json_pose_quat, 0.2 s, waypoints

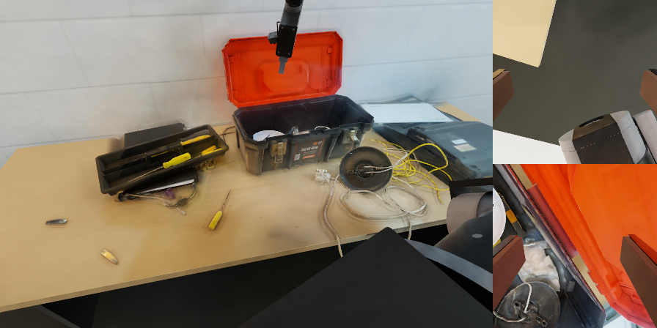R 714 -506 283, 33 -19 -92, 66 -65 37, 54. L 493 462 278, 0 1 -100, -100 0 0, 74. Base. Head -30 42. Camera 121 -31 539, 64 -37 -67, -50 -87 0
{"right": {"position": [0.714, -0.506, 0.283], "rotation": [0.158, 0.901, 0.387, 0.117], "gripper": 0.054}, "left": {"position": [0.493, 0.462, 0.278], "rotation": [0.004, -0.709, 0.706, 0.005], "gripper": 0.074}, "base": [0.000, 0.000, 0.000], "head": [-0.524, 0.732]}

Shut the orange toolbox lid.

{"right": {"position": [0.724, -0.520, 0.300], "rotation": [0.175, 0.869, 0.443, 0.130]}}
